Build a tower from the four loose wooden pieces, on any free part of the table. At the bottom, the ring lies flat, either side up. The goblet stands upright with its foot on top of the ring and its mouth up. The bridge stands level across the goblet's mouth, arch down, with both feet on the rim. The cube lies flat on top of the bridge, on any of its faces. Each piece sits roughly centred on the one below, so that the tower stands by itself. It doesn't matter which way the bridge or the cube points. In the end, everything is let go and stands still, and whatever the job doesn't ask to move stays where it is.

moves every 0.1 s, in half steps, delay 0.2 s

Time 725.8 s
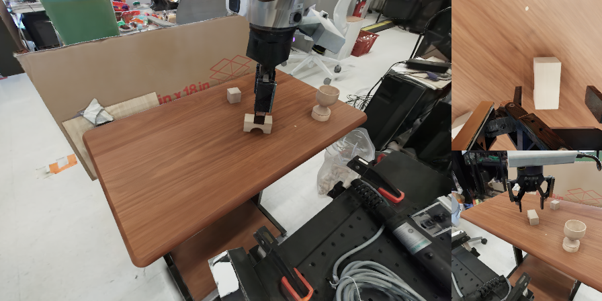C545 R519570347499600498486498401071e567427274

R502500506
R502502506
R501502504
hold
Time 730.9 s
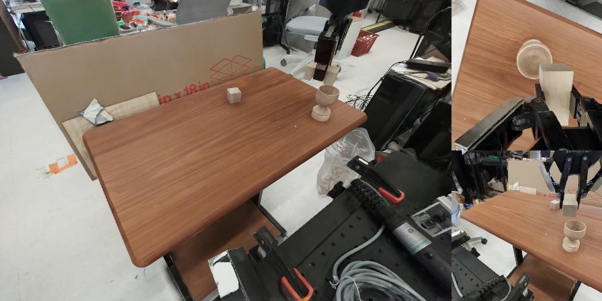C545 R552554360501600501446501416030e581420268

R526494496497514503490
R520494496499510503490
R515496495499512503490
R513500496499512503490
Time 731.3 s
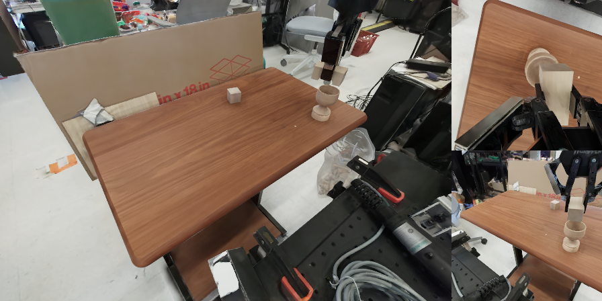C545 R556554361502600501441501419030e581420268

R516502497499514503490
R516502499499514503490
R511500501499510503490
R506500500499506504490
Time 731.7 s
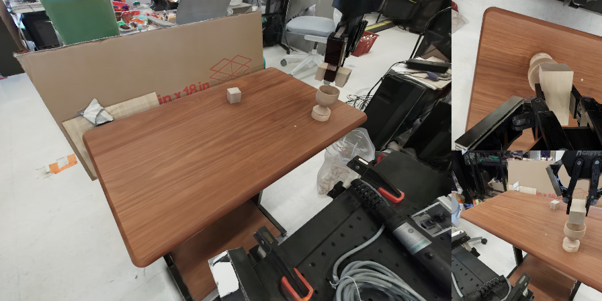C545 R558555361502600500437501423030e582420268

hold
hold
hold
hold
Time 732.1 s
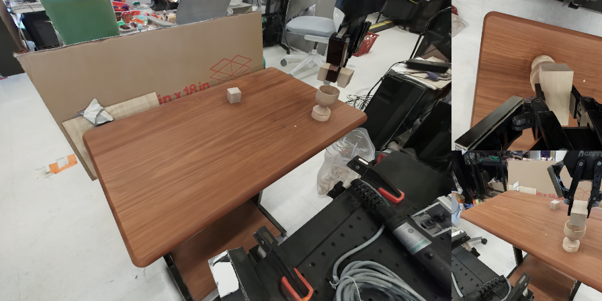C545 R559555361502600500435501424030e582420268

hold
hold
hold
hold
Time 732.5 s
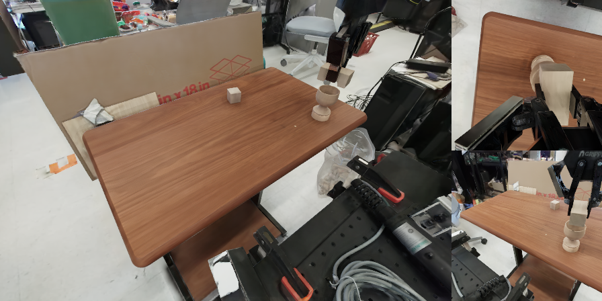C545 R559555361500600500434500425030e582420268

R499506498
R497512499
R497514499
R498518501
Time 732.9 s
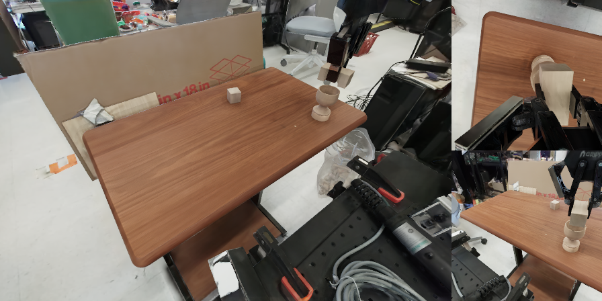C545 R559555361500600500434500424030e582420268

R498522501
R499518503
R497516503
R497514503
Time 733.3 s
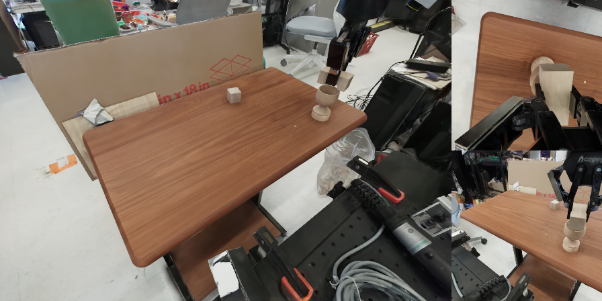C545 R559557360500600500435500424030e581420269

R497512503
R497512503
R497510503
R497508503
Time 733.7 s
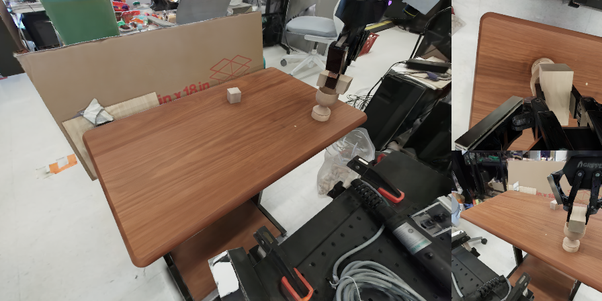C545 R559559360500600500435500424030e581421270

R496506501
R496504501
R496502501
R494502502
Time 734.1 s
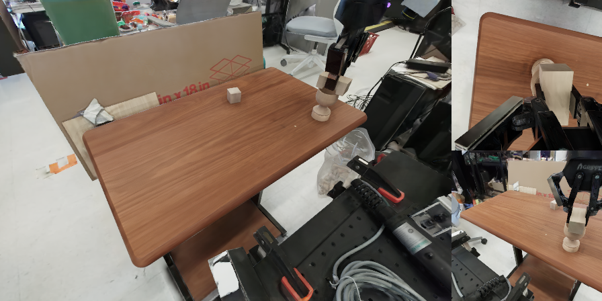C545 R559559360500600500435500424029e581421270

R495502504
R497500503
R497500503
R499498504
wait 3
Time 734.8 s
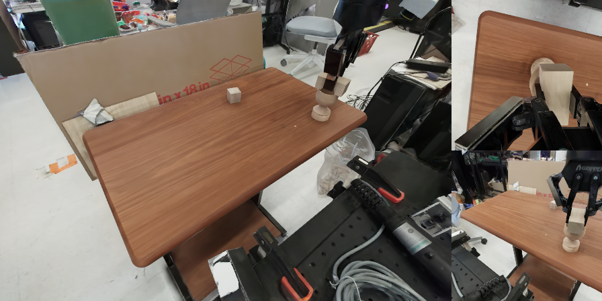C545 R559559361500600500435500424029e580421270

hold
hold
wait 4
R499500498500500500540
R499500498499500498540
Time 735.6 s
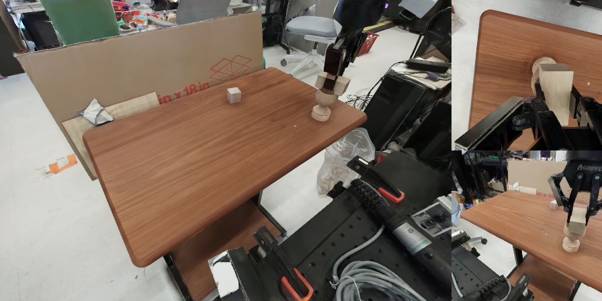C545 R559559361500600500435500424029e580422271

R499500498499502498540
R499500498499502498534
R501486497499502498524
R501474497499500498515
